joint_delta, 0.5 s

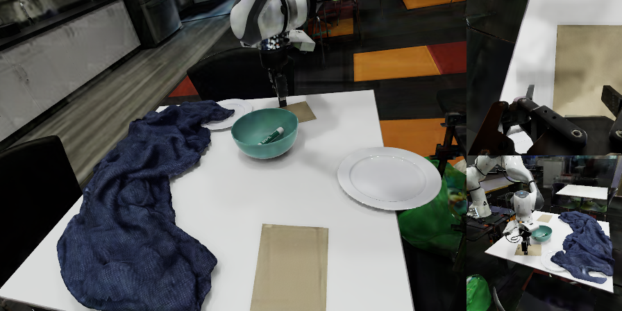R joints 12 55 -43 -96 49 132 -73, 602 -279 35, 1 0 -100, -34 94 -1, 88. Camera 433 530 465, 34 -74 -59, -94 -26 -22

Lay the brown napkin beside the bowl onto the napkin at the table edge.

R490520502527500486510464
